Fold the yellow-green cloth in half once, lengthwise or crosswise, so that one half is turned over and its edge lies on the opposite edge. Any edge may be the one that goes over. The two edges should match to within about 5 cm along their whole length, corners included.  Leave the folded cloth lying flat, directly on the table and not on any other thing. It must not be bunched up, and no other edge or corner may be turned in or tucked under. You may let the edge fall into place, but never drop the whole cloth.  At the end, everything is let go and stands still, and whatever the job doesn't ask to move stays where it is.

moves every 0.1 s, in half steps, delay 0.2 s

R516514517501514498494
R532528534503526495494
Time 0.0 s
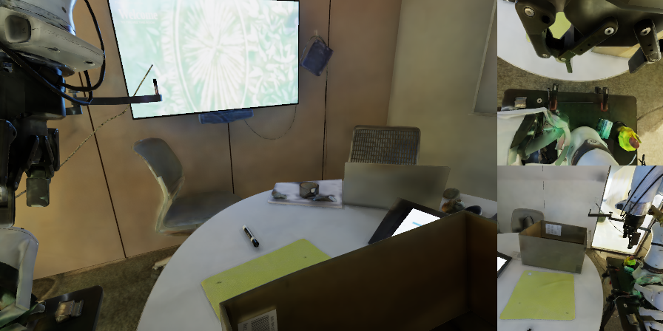C518 R434536308489596474460519590086e343446263

R550544552504540493489
R561554562504546493494
R549544549502536496495
R552542553504538497494
R556542562504542496493
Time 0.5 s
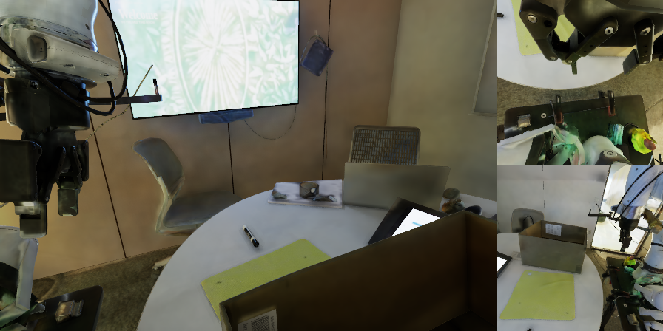C518 R439541313490597478477519595074e348443268

R547530553504534496500
R550536556504538496493
R555542561505542494493
R547534550504534496495
R549542554504536496494
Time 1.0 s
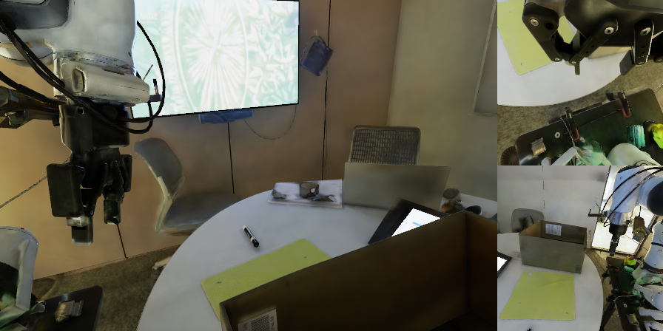C518 R447549321489598482499518598062e360438276

R554548558504542496494
R545538549504534496495
R546546552506538496493
R550552556507542495493
R541542547506534496495
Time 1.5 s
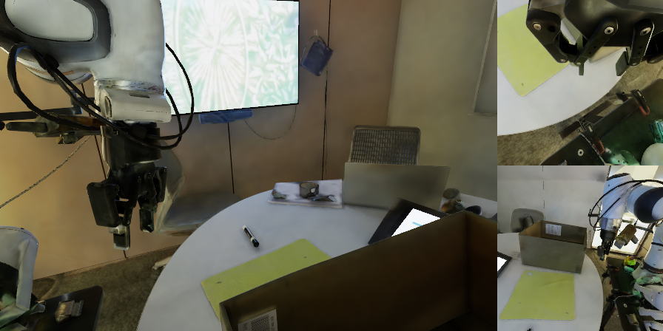C518 R454556328490599486521516597053e371435282

R543550548505536498500
R547558553506538496500
R541552547504534496500
R543560548504536496500
R547568548505540494500
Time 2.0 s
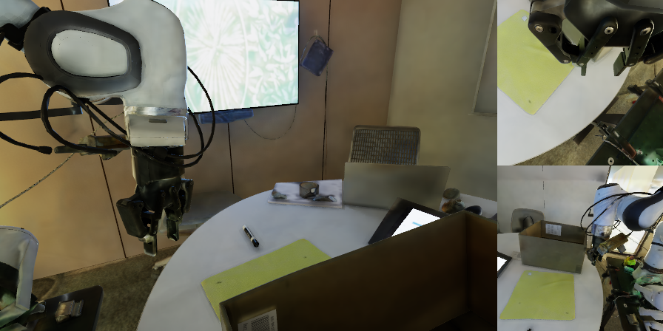C518 R461565335491599491542512590047e383434287

R545558540503534495500
R545566540503534495500
R548572542504538493500
R543564539503532495500
R541568538503532495500
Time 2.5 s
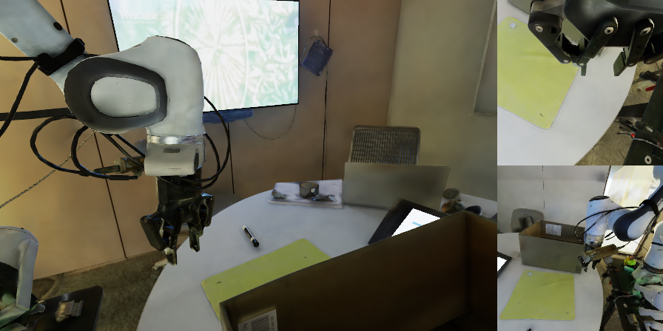C518 R467575342494600495561508579047e397436290

R541566538504532496500
R540562536505532494500
R533550528504524496500
R530542524502522496500
R529536523502518496500
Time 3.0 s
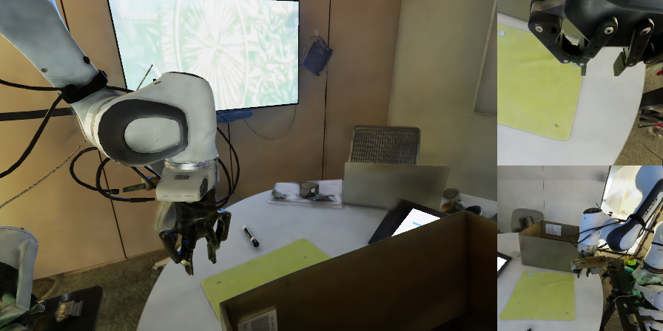C518 R472586347497600498575504566047e411439293

R526530524502516496500
R522528522502514496500
R521526520502512496500
R521524517502512496500
R521524517502512496500
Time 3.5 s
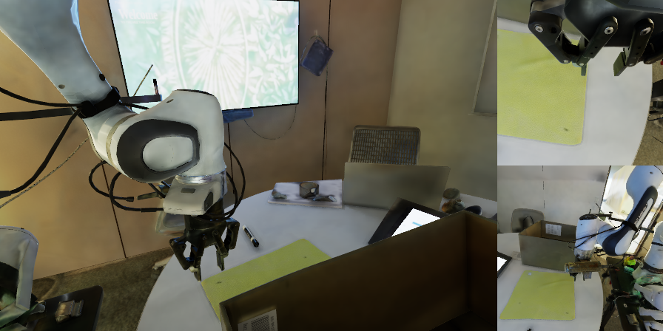C518 R475592350497600499582503558047e418443295

R519522516501510494500
R517518515500508496500
R514514512502506496500
R513508511
R514506507
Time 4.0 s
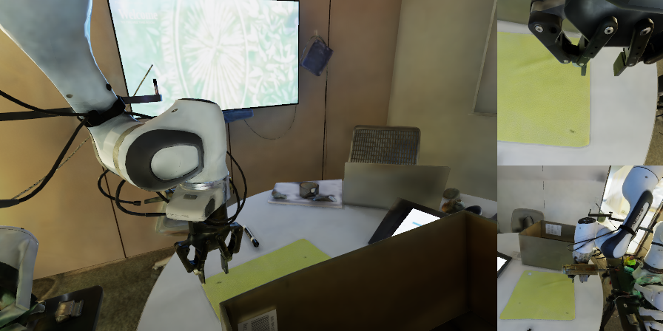C518 R476595351498600499585502553047e421444296

R513504506
R512504508
R508504506
R504504504
R503504504
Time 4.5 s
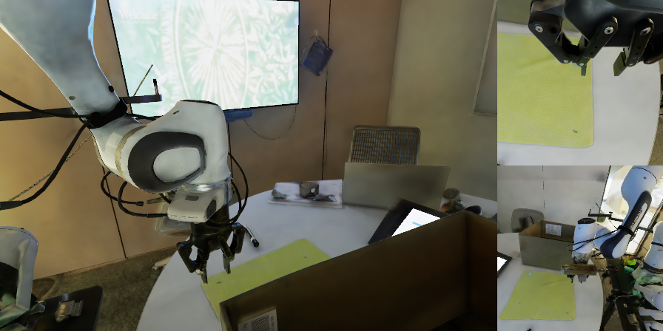C518 R478595352499600500586501552047e422445297

R502502501
hold
hold
hold
hold
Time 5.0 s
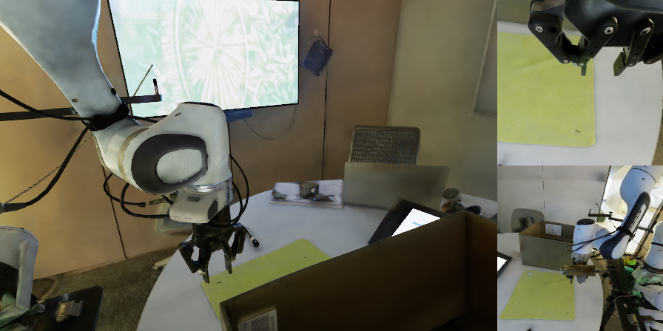C518 R478596352500600500586500551047e423446297

R501524494
R503548490
R503576486
R504594484499502502500
R502588487
R505582494
R508570497
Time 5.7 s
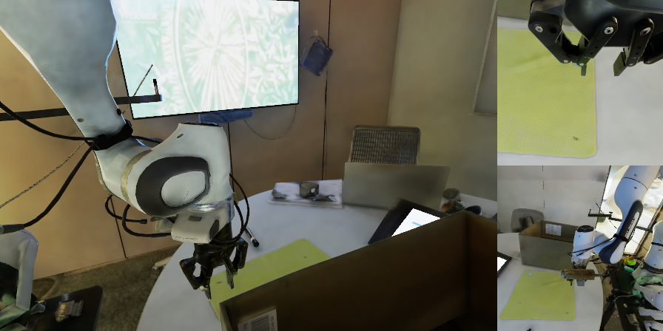C518 R479606350500600500586500551047e429450300

R507554499
R506546501
R505538503
R505532503
R504522504
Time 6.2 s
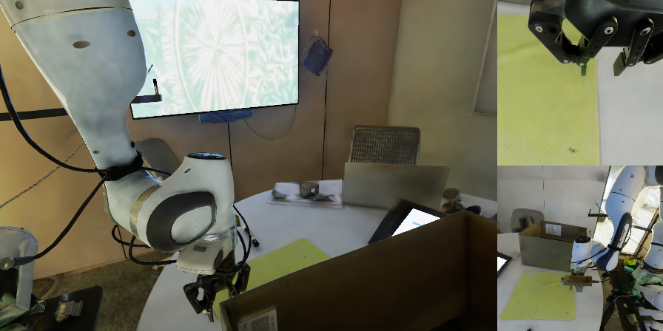C518 R479618348499600499586501551047e436457304

R503520504
R503518504
R504518502
R504520502
R504520502
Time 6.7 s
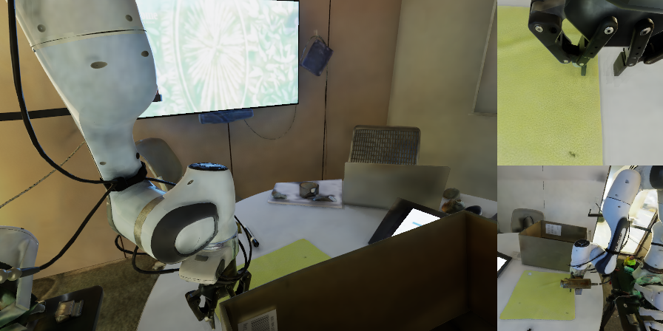C518 R479622348499600499586501551047e439461306

R504516502
R501510503
R501504503
hold
hold
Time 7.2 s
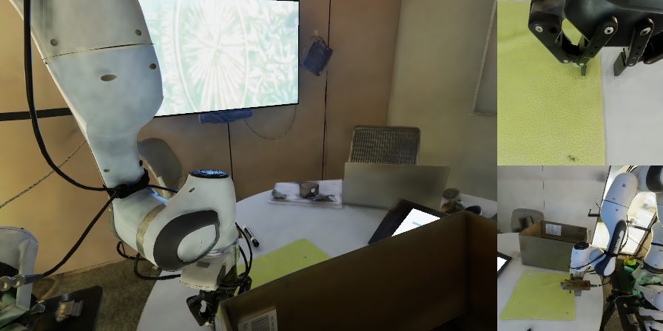C518 R479625348499600499586501551047e440463307

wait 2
R502500501500502500460
R500500500500502500460
R500500500500502500460
R500500500500500500465
R500500500500500500474
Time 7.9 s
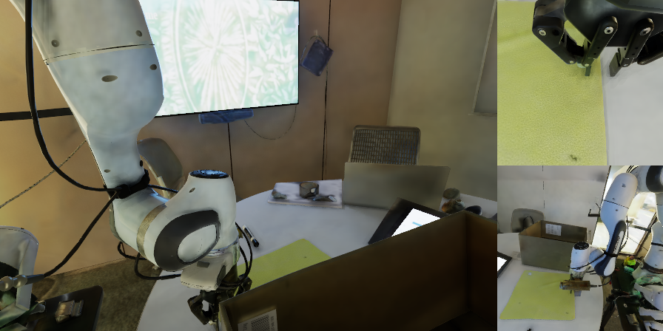C518 R479625348500600500586501550030e440463307

R500500500500500500483
R500500500500500500491
R500500500500500500491
R500500500500500500491
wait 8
R502470501
R505440503
R514398507
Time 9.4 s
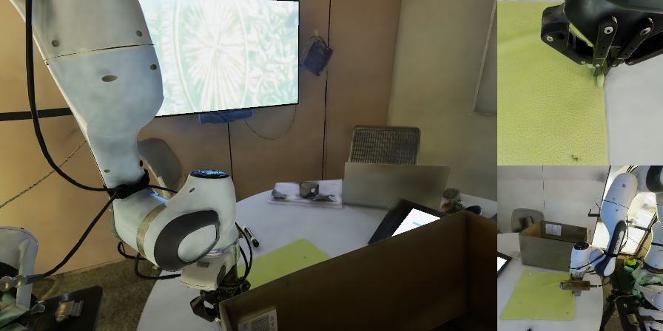C518 R479625349500600500586500550009e440462307

R520364510
R530346511500498500491
R540342513501498498491
R551356519501496498491
R561372526501496498491
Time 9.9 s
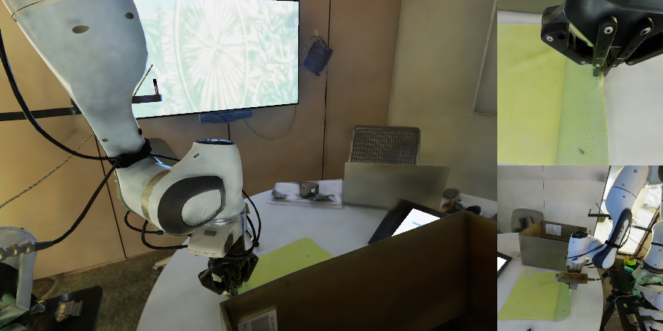C518 R486609353503600502587497549009e434455303

R574392535501496498491
R584408542500496500491
R583432544502496501491
R581452545
R574470544503496504491
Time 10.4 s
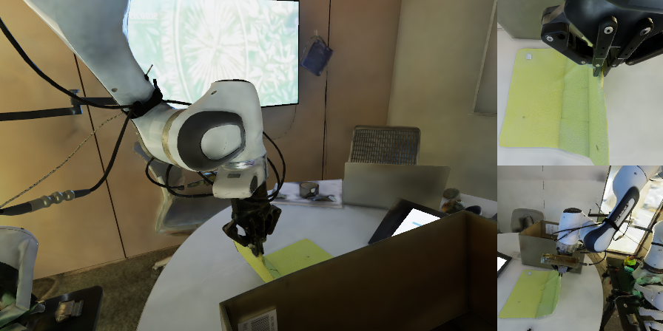C518 R501586360509599504587490549009e427449299

R575490546
R576500549502496505491
R580504551501496503491
R582514550
R585520549499496502491
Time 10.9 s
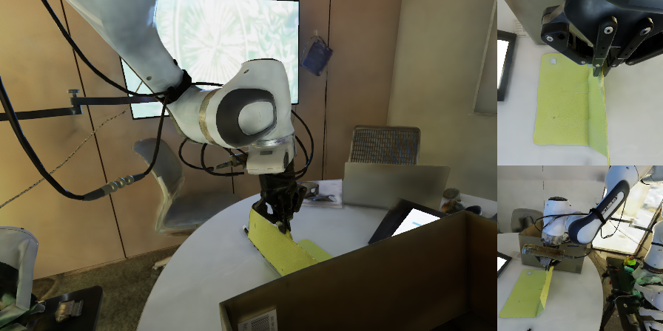C518 R517580369512599506586486548009e432453301

R585526549
R584536546500496500491
R585542545
R584548542498494499491
R581556540498494499491
